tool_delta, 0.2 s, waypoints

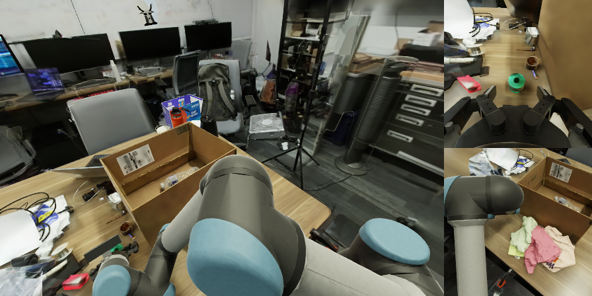R -408 690 337, -47 67 58, 77 0 63, 84. Camera 765, -3 59 81, 100 5 0

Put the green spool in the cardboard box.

R499500513500499501484
